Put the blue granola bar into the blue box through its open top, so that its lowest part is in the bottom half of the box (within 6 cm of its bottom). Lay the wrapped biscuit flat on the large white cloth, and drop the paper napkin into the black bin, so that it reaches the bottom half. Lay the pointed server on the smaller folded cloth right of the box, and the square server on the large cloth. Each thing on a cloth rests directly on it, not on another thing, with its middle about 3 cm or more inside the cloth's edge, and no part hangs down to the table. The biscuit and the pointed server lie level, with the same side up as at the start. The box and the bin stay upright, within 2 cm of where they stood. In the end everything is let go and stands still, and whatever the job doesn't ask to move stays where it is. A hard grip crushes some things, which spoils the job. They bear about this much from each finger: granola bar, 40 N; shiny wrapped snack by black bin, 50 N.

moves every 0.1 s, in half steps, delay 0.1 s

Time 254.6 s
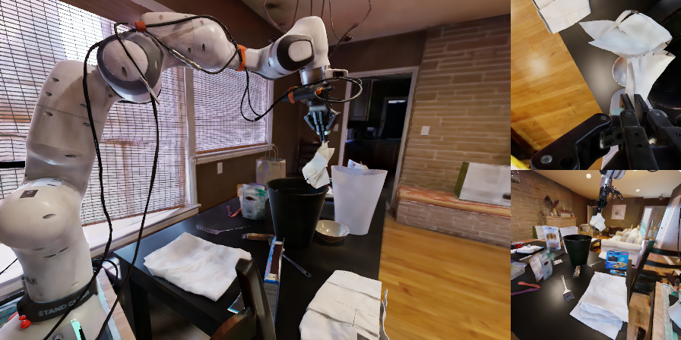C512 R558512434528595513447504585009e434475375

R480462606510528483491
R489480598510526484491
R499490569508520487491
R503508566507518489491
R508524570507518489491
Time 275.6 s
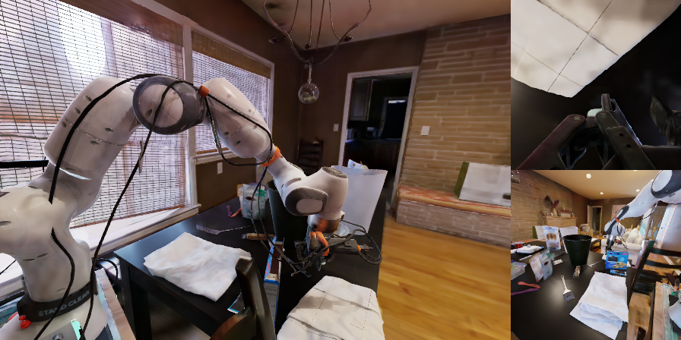C512 R550620409494598520400495495044e458493365

R528520583522470495500
R520520586523466493500
R512518589523462491500
R510512571519472493500
R493506568517468492500
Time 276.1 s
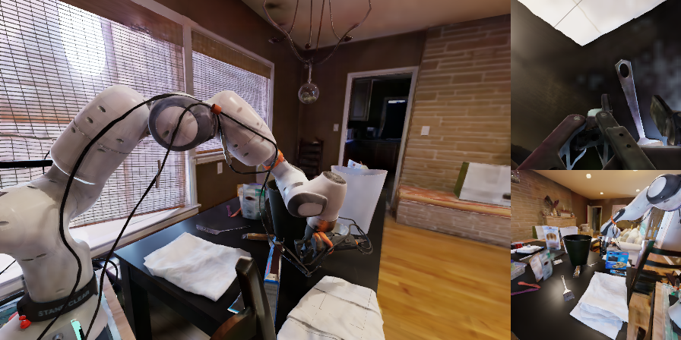C512 R551623424492596528404500473044e461499366

R480500561517466490500
R480498547515470490500
R473496536511474490500
R469498522509478493500
R464496517507480493500
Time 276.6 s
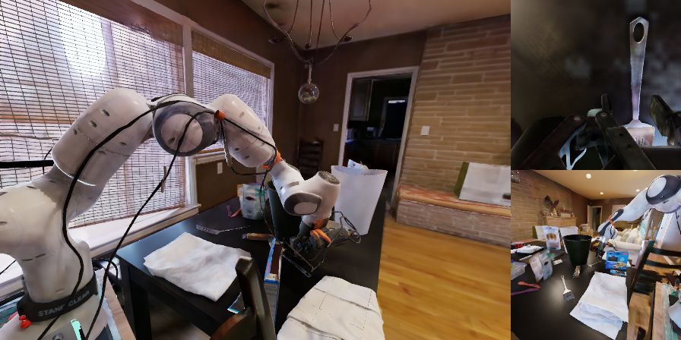C512 R546623433490594532410505456044e462500367

R465494511505484493500
R471490506505486493500
R476492503503490494500
R480496501503492494500
R482502500503494494500
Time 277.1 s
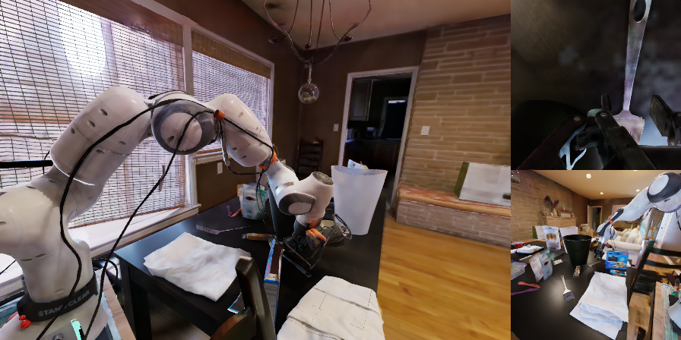C512 R542623436489594533415508449044e461499367

R484506502503494494500
R486506502503496495500
R490502499
R494498499
R498496498
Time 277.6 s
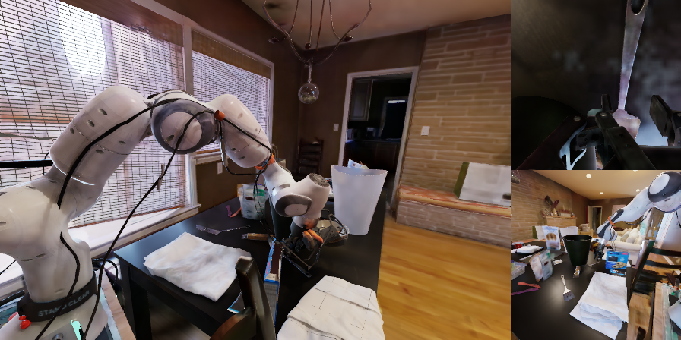C512 R540625437488594533416508447044e461498367

R500496498
R499496496
R497496496
R496494499
R496494501
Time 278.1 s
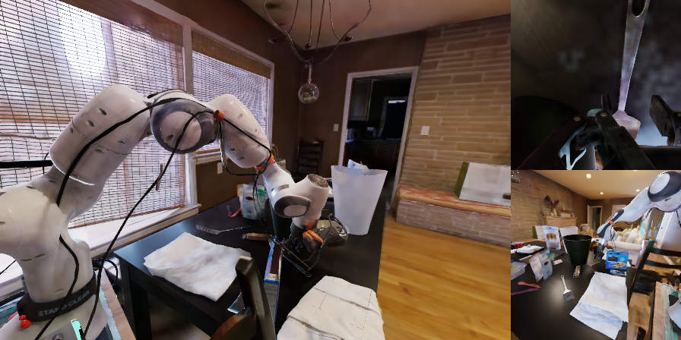C512 R540625436490593534416510447044e461498366

R498496500
hold
hold
hold
hold
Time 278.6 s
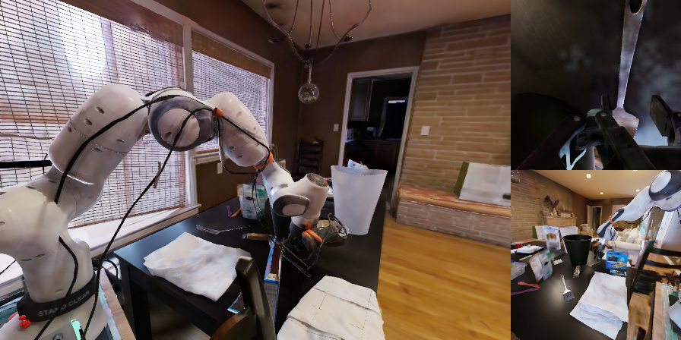C512 R539624436490593534416511447044e460497366

R501518508500498500500
R498536514
R499548520
R499556524
R503546522
R505538520
R508532517
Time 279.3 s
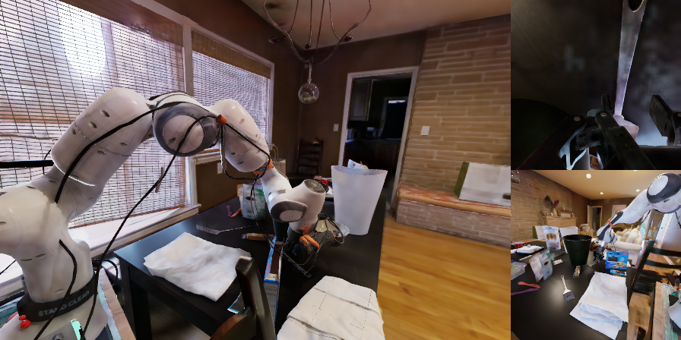C512 R537631438489593535416510446044e462500367

R512528514
R512526514
R514528512
R514530512
R516528512
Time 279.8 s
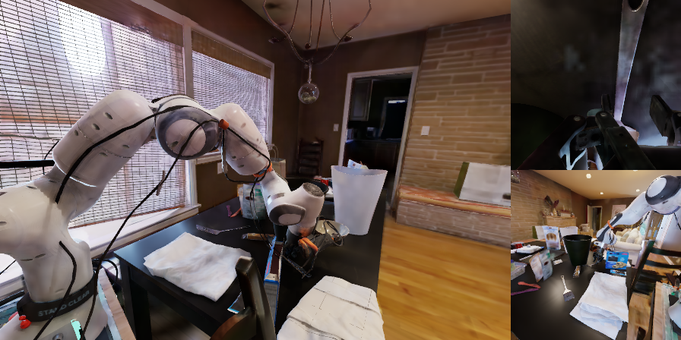C512 R537633438489593535416510446044e463501367

R516528512
R516520512
R518510512
R518506512498498498482
R516506512498498498482
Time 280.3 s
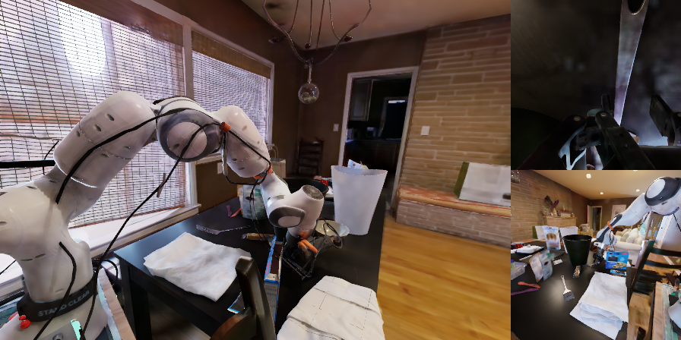C512 R537634438490593535416511447042e463502368

R514508512498498498460
R512508511498498498469
R514508510498498498474
R513508508498498498480
R513510506498498500491
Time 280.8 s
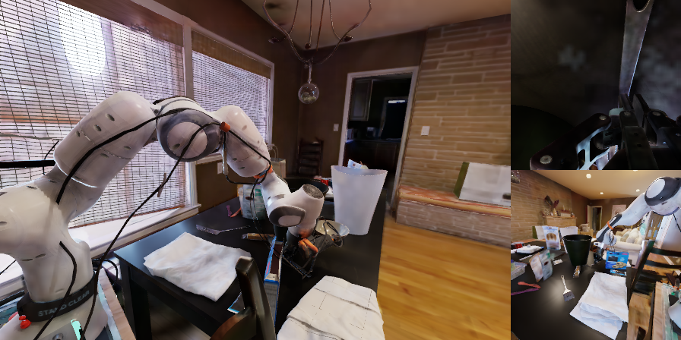C512 R537633440490593535416511446000e463502368

R510512503
R506512499
R501508496
R497506494
R495506495
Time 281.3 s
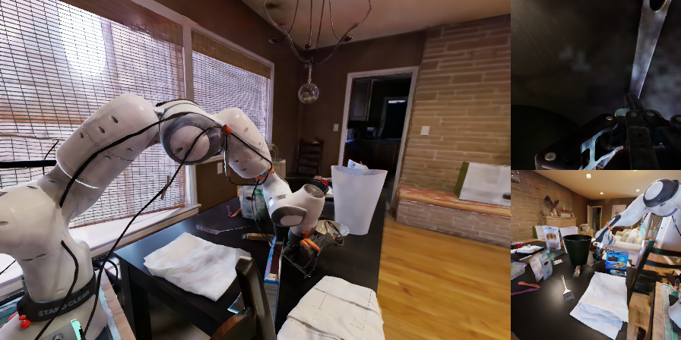C512 R539634441491593535417512446000e464504369

R495506495
R495506495
R495506495
R495506495
R495506495
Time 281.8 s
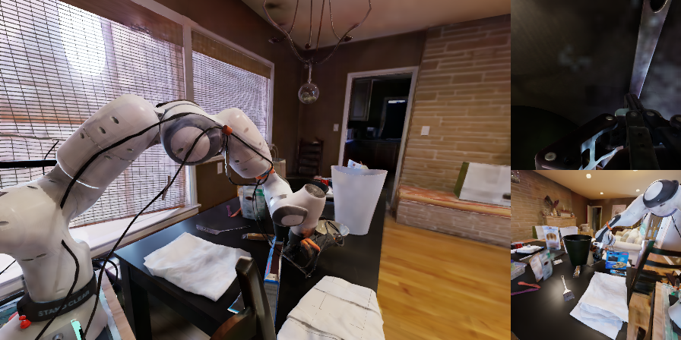C512 R539634441490593535417511445000e464504369

R495506495
R495506495
R495506495
R495506495
R495506495
R495500495
R495494495
R498488488494500503514
R502484484491502505514
R505482481489502508530
R505482481489502508519
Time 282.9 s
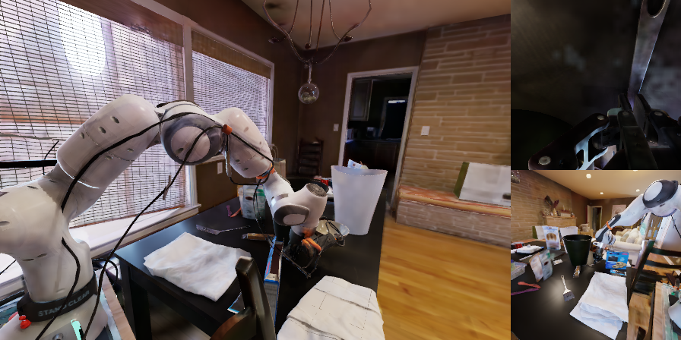C512 R539634438488594531417507445014e464504369

R508478487491502507518
R511480492493500507509
R512484496495500505500
R510488501
R507490505
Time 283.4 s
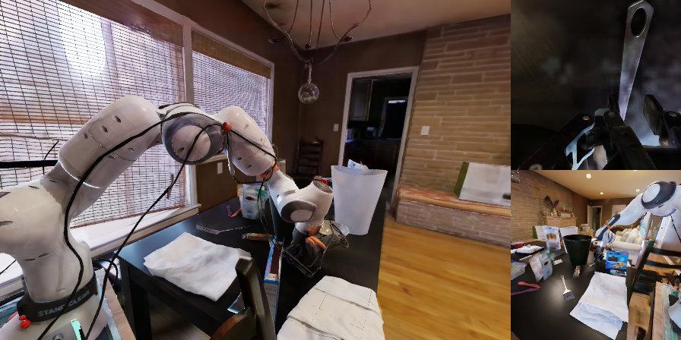C512 R541633434483595526417500445032e464505371

R503490508
R501486510
R501486508
R501488506
R498492502
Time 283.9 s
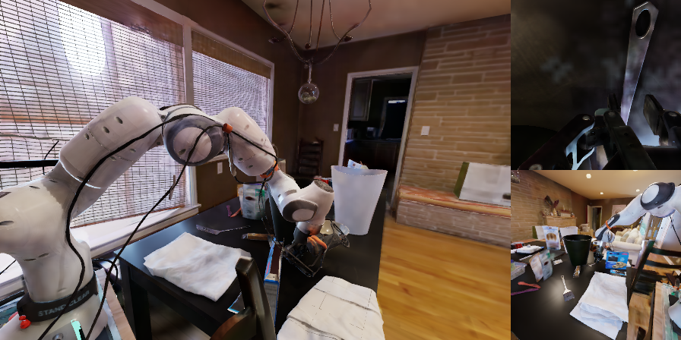C512 R541633435484595526417500445032e464505371

R496494501
R496494501
R496494501
R496494501
R496496501
R496496501
R496496501
R496498499
R496498499
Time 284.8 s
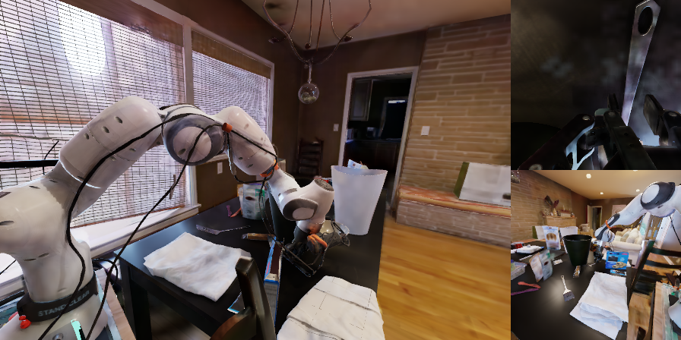C512 R542632436484595526417501445032e464505371

R496500499
R496500499
R496500499
hold
hold
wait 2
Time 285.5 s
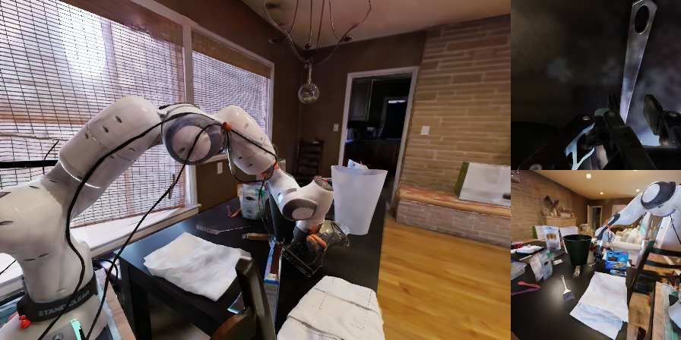C512 R541632435483595526416500445032e464505371

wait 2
R504506497500502500500
R505512495
R506516497
R504518499
R506520501
R506522503
R508524503
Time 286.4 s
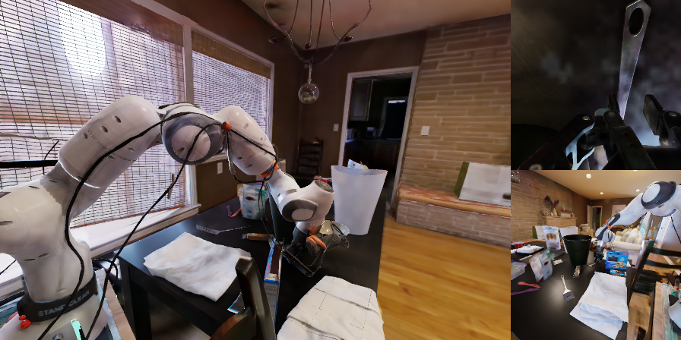C512 R540632435482595526416499445032e464505370

R510528503
R513528504
R513530504
R515530504
R517530506
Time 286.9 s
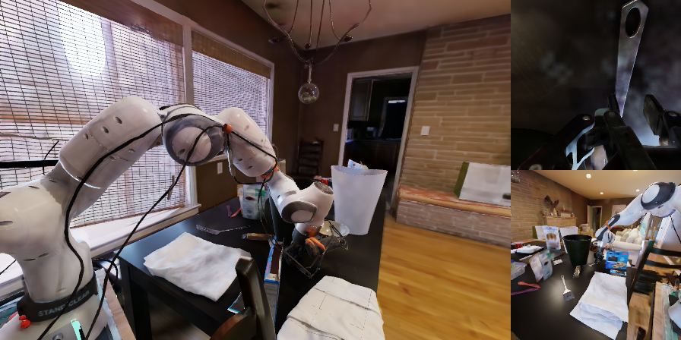C512 R539634434481595526416498445032e464505371

R519528505
R519528505
R521528505
R521530505
R521532505
R521534505
R521534505501502496468
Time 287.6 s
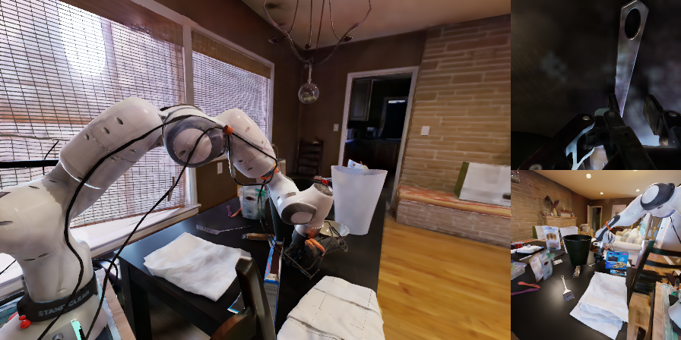C512 R539635434481595526416498446032e465506371

R521534505501502496468
R519534505499502496470
R515534504499500496481
R514530502499500496487e509522507
R514528502499500496487
